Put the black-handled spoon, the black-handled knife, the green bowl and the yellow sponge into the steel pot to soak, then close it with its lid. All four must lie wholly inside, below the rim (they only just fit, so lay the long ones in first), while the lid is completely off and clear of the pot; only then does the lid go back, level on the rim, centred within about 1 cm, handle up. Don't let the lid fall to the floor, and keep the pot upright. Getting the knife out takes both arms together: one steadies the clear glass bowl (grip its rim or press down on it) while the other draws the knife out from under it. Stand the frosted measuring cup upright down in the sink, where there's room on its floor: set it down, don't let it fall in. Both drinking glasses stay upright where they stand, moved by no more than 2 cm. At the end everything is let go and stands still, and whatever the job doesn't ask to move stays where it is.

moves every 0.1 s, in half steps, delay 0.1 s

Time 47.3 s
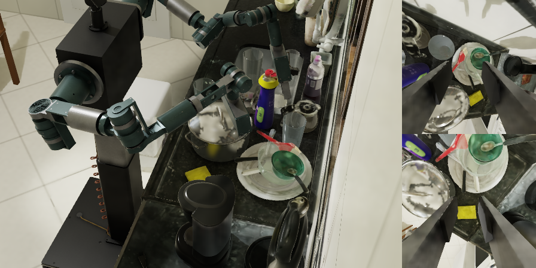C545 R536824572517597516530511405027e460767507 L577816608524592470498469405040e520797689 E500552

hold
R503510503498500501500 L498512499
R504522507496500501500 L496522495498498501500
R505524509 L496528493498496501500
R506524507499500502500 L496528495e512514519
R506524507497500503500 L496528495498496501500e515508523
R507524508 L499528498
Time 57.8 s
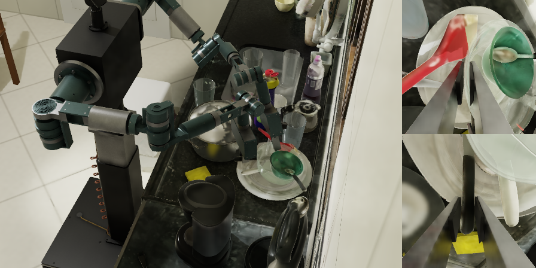C545 R543870586508600502526500403017e474787528 L572867595527590466513462408006e519823696 E500552

R500500500500500500484
R500494500499500504490
R500486500498500507490
R502490501
hold
R489496497
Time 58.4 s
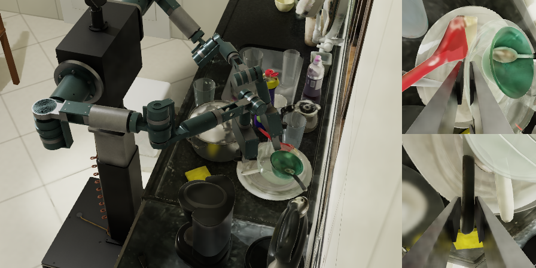C545 R542869585504600500526499403017e474787529 L572867595527590466514461409006e519823696 E500552

R477494494
R475492493
R475492493
R475494493
R474494491
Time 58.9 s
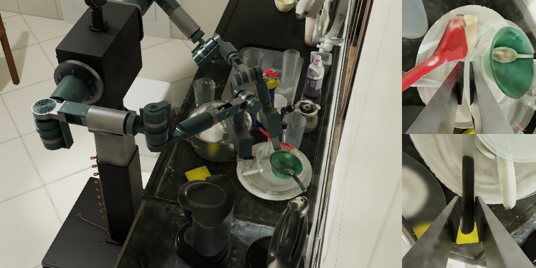C545 R537867584505600501526499403017e473785524 L572867595527590466513462409006e519823696 E500552

R474492491
R481494493
R482494495
R476494495
R475492493
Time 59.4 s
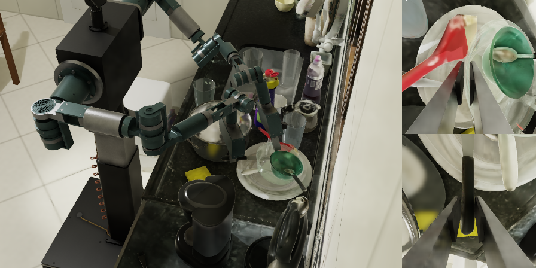C545 R530866582505600501526499403017e470783519 L572867595527590466513462409006e519823696 E500552

R475492493
R475494493
R474494491
R474492491
R482494495
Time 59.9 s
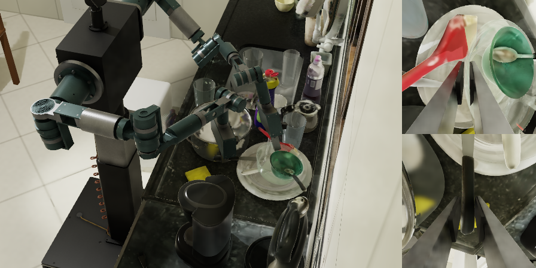C545 R523864580505600501526499403017e467780513 L572867595527590466513462409006e519823696 E500552

R468468491
R450440486
R459416489
R472402491
R486444496
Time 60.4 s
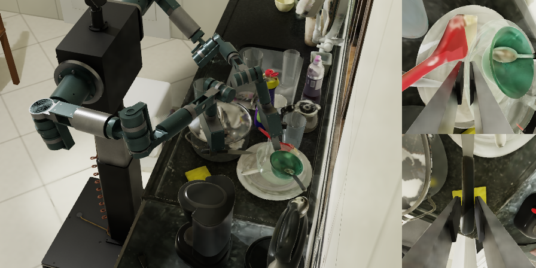C545 R513850577504600500526499403017e462773508 L572867595527590466513462409006e519823696 E500552

R499488498
hold
hold
hold
L500500500500500500525
L500500500500500500525
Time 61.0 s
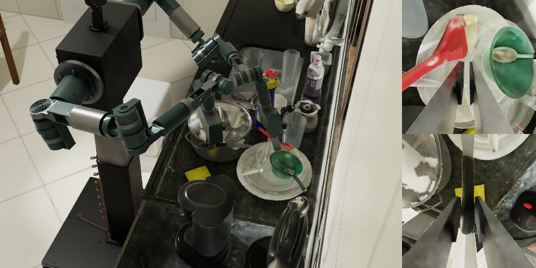C545 R513845577505600501526500403017e461769507 L572867595527590466514462409013e519823696 E500552

L500500500500500500510
hold
hold
hold
L484460515502504499500
L469420530502508499500
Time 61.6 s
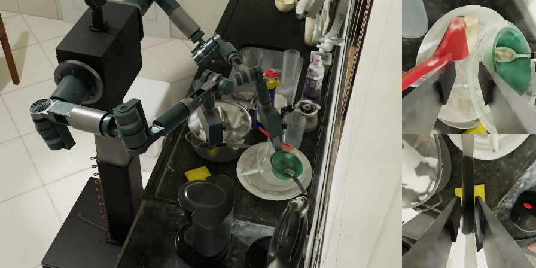C545 R513845577505600501526500403017e461769507 L571866596527590466513462408031e520823696 E500552

L457410529506520500500
L447416526510530499500
L445416525510532497500
L442414521508534498500
L450432521510534499500
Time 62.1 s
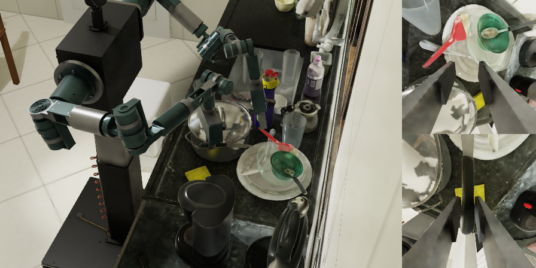C545 R513845577505600501526500403017e461769507 L557844603519593468491469405031e524817700 E500552

L456448519510532499500
L465472517510528497500
L475490514508526498500
L481498512506522500500
L481500512508522500505
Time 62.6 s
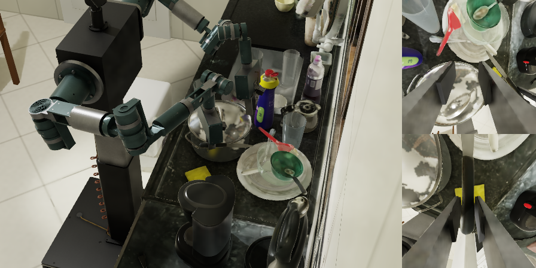C545 R513845577505600501526500403017e461769507 L547834608511595471464477409031e525810700 E500552

L476502511508526500505
L482502509506520500500
L483502511508520498500
L477502513508526498500e495506491
L480502510506520500500e493508490
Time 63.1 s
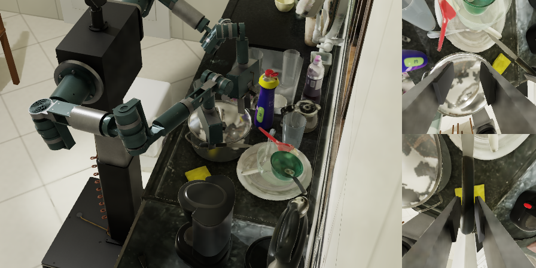C545 R513845577505600501526500403017e461769507 L542835612507597477445485418035e526809700 E500552

L479504508507520502506
L476502511508526500506
L480500510508522498500
L482502509508520500500
L479504513508524500500
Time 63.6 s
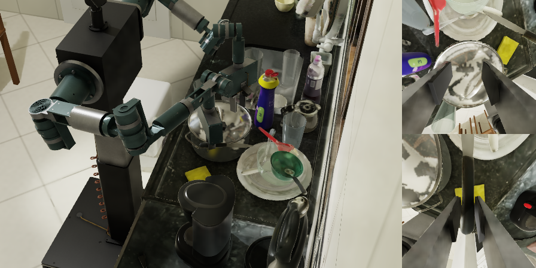C545 R513845577505600501526500403017e461769507 L535836615502599484427490432040e525809698 E500552

L482502509506520498500e493508492
L484502509506518500505e493510490
L479502508506520500505
L484502509504518501500
L486502508504514501500
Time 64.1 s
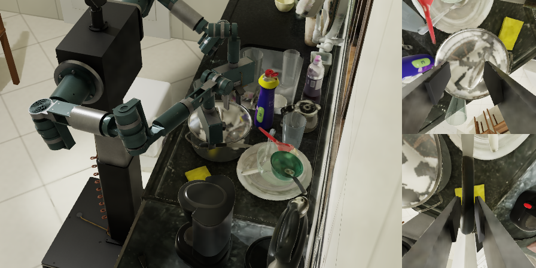C545 R513845577505600501526500403017e461769507 L531835617501599489416495446045e524809697 E500552

L487502506504512499500
L489502505504514499500
L489500505504512501500
L491500505504510499500e493508490
L491500505504510499500e493510490
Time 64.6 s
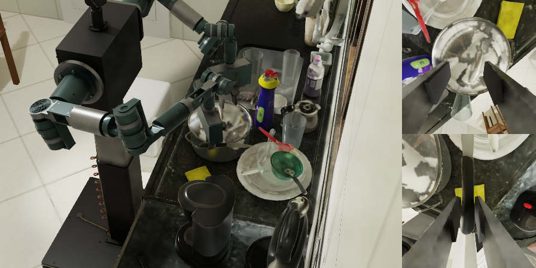C545 R513845577505600501526500403017e461769507 L528836619500600493410497456045e524809696 E500552

L490502503502508501500
L495502504502506499500
L495502504502506499505
L493500504502508501505
L493500504502508501500
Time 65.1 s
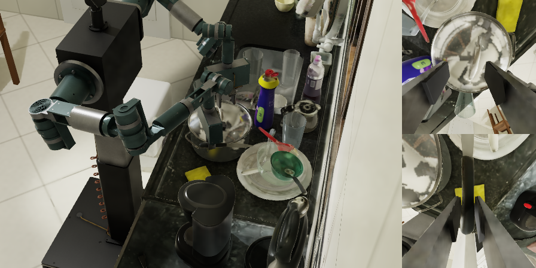C545 R513845577505600501526500403017e461769507 L526836620500600495407498463049e523810695 E500552

L493500504502508499500
L493500504504508499500
L493502504504508499500
L492500502502508499500e494510493
L493500504502508499500e493510492
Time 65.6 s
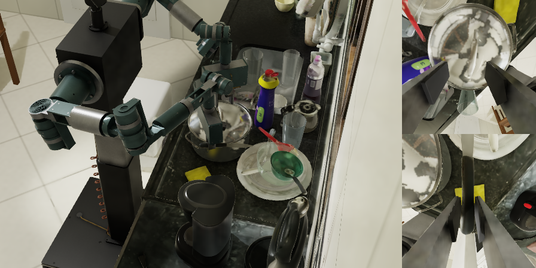C545 R513845577505600501526500403017e461769507 L524836621500600498405500470049e523810694 E500552

L492502502502508501500
L496502501
hold
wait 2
L498512501
L497524503500502500500
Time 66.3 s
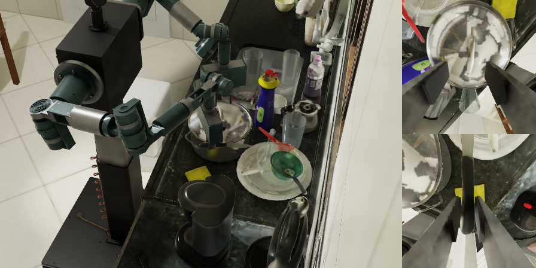C545 R513845577505600501526500403017e461769507 L523837622500600499403500474049e522811693 E500552

L497528503500504500500
L497528503500504500500
L497528503500504500500
L497528503
L497528503500504500500
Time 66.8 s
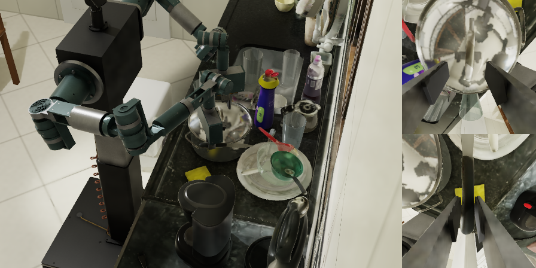C545 R513845577505600501526500403017e461769507 L522844623500600500403500477049e522816695 E500552

L497522503
L499510502500502500460
L500502500500500500460e494510495
L500500500500500500472e494508495
L498502499500500500486
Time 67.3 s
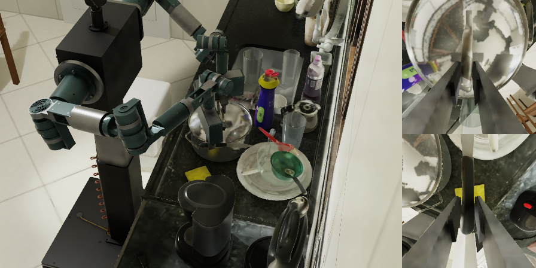C545 R513845577505600501526500403017e461769507 L522848623500600499402500479013e521819696 E500552

L500500500500500500488
L500500500500500500488
L500500500500500500488
L500488500
L500476500
L500484500
L502482499
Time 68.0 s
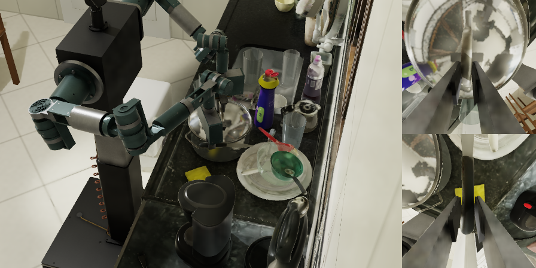C545 R513845577505600501526500403017e461769507 L522846623499600499402499479013e521818695 E500552

L500474500
L499482498
L498488509
L498488521
L498486521
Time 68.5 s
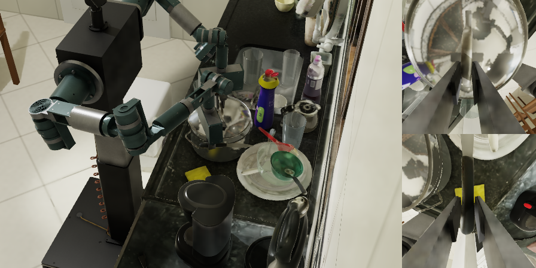C545 R513845577505600501526500403017e461769507 L521841625500600499402499480013e522816695 E500552

L500486523
L499486523
L498486521
L499486523
L500490515
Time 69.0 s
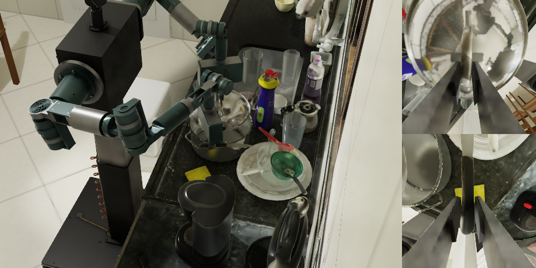C545 R513845577505600501526500403017e461769507 L520838631499600499402499480013e523817698 E500552

R501500504500494500490 L500496515
R501498510500488500490 L500498523
R502500514500486500490 L502500527
R504500513502486499490 L502500529
R501500512502486499490 L502500527
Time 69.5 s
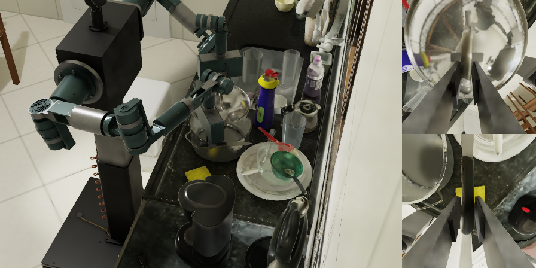C545 R513845579505600501534499406017e461770508 L521836637500600499402500480013e524818702 E500552

R501500512500486500490 L502500527
R503500512500486500490 L502500527
R503500512502486499490 L502500527
R502500514502486499490 L502500527
R501500512500486500490 L501500525e509502524
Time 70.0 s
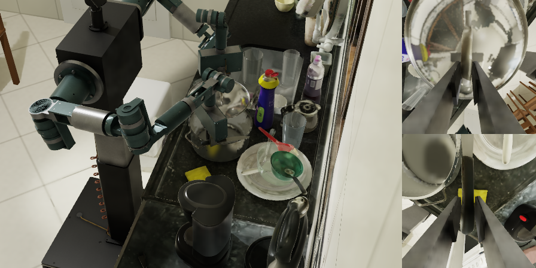C545 R513845582505600503546500411017e463771509 L521837644499600499402499480013e526821707 E500552

R501500512500486500490 L502500527e510502526
R501500512500486500490 L502500529
R503500512500486500490 L502502529
R504500513502486499490 L502500527
R502500514502488499490 L504500526
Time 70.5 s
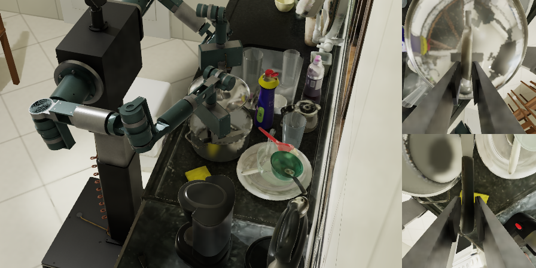C545 R514845585505600504558501418017e464771511 L521836651500600499402500480013e527823712 E500552

R501500512500488500490 L504500526
R501500512500486500490 L504500526
R501500512502486499490 L504500526
R503500512502486499490 L502500527
R503500512500486500490 L504500526
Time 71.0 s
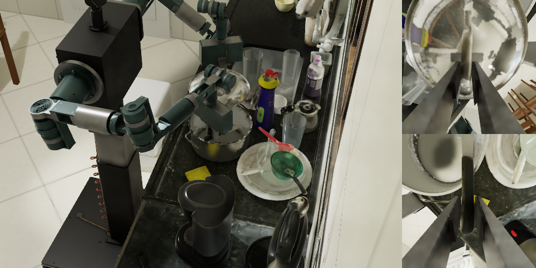C545 R515845588504600506568501426017e465772513 L522837659499600499402499480013e528825718 E500552

R502500514500486500490 L505500526
R502500514502486499490 L505500526
R502500514502486499490 L506502527
R501500512500486500490 L508502527
R501500512500486500490 L507500525
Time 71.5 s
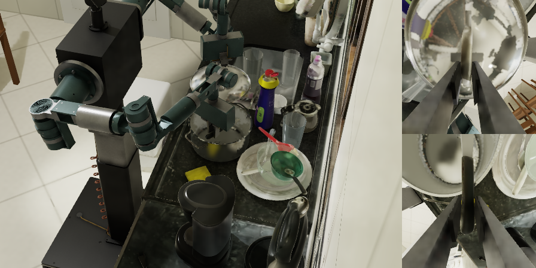C545 R515845592504600507577502436017e467773515 L523837666500600499402499479013e528827723 E500552

R503500512499486498490 L507500525
R503500512501486498490 L509500524
R502500514502486499490 L509500524
R502500514500486500490 L510500526
R501500512500486500490 L509500524
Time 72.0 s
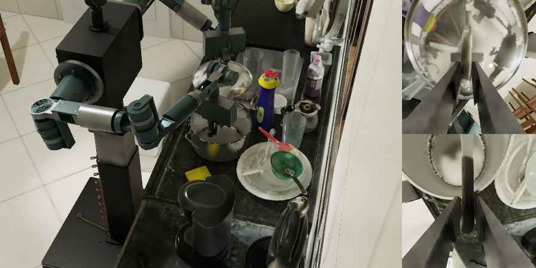C545 R516845595504600508585501447017e468774517 L526837673500600499402499479013e529828728 E500552

R501500512500486500490 L511500524
R501500512500486500490 L511500524
R502500514502486499490 L510500526
R504500513502486499490 L512500526
R501500512500488500490 L511500524
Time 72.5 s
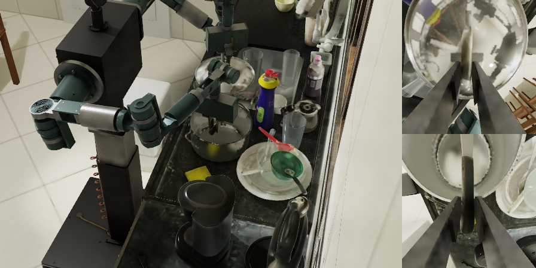C545 R517845598503600509591501459017e469775520 L528837679500600499402499479013e529829734 E500552

R501500512500488500490 L509500524
R503500512502488499490 L509500522
R501500510502488499490 L510500520
R500500508500490500490 L508500519
R502500508500490500490 L508500519
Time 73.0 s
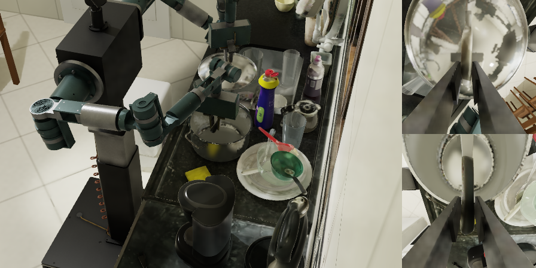C545 R517845601502599510595501470017e470776522 L531837685500600499402499479013e529829739 E500552

R502500508500490500490 L506500515
R500500508500492500490 L506500513
R500500506 L504500507e503492518
R502500506500494500490 Le502492514
R503500510502488499490
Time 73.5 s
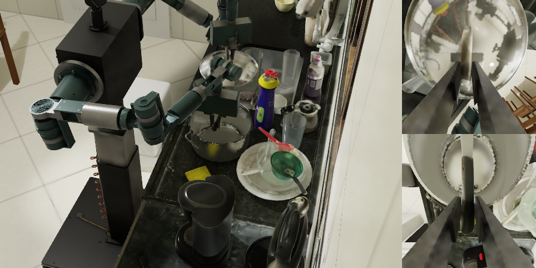C545 R517845603501599511597501478017e471776524 L532837689500600500402500479013e529829743 E500552

R501500512502488499490
R501500510500490500490
R502500508500490500490
R502500508500490500490
R500500506500494500490
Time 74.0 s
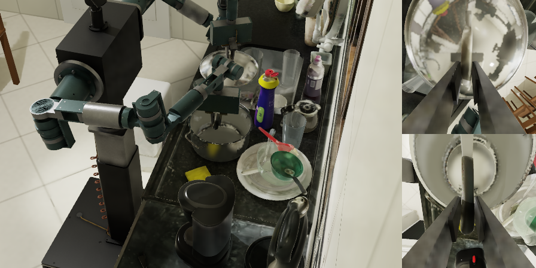C545 R518845606500599511599501487017e472777526 L532837689500600500402500479013e529828744 E500552

R500500506500494500490
R502500508502492499490
R503500510502492499490 Le503492512
R500500508500490500490 Le503492512
R500500508500490500490
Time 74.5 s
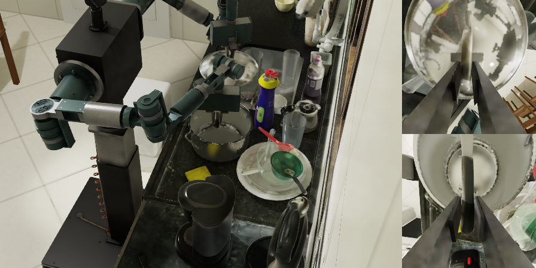C545 R518845607500599512600501494017e472778527 L532837689500600499402500480013e529828744 E500552

R502500508500492500490
R502500508500492500490
R502498508502492499490
R499498504
hold
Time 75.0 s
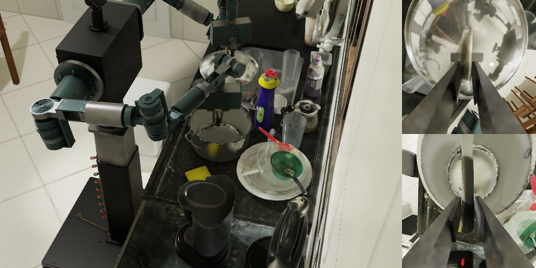C545 R519845609499599513600501502017e473778529 L532837689500600499402500479013e529828745 E500552

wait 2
R502512499
R501524498
R499528496
R501530496
R501528498498498501490
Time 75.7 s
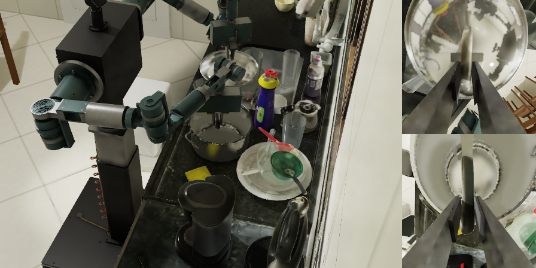C545 R519849610499599513600501502017e473780529 L532837689500600500402500480013e529827745 E500552

R499528498
R499528498
R499516498
R501516498
R501524498
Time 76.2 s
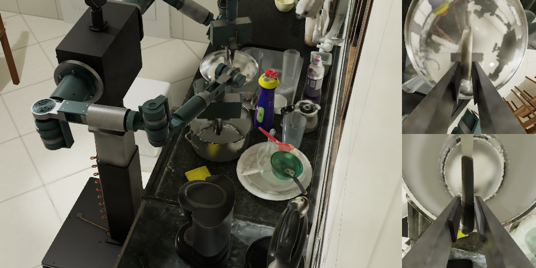C545 R519856609499599512600501503017e474783528 L532837689500600500402500480013e529827745 E500552

R499528496
R499528496
R499528496
R501528496
R501528498
